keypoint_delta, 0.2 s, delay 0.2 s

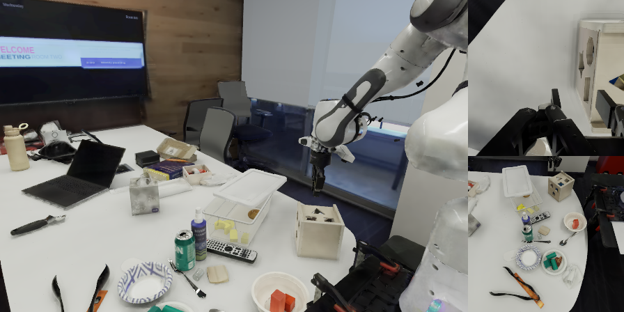R 320 472 961, -1 100 2, -14 2 -99, 43. Camera 649, 1 33 94, 100 -2 0

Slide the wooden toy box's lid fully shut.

R500442483506502538497497448
